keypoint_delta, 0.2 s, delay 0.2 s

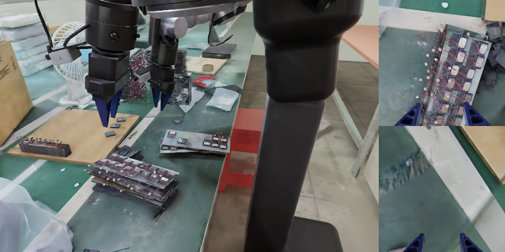R -112 401 862, -19 97 -14, -66 -1 75, 33. L -172 254 490, -24 97 3, 12 -1 99, 40. Camera 461, 0 49 87, 100 0 0

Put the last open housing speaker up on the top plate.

R532504499518503508507504497 L500500500501500504500500495
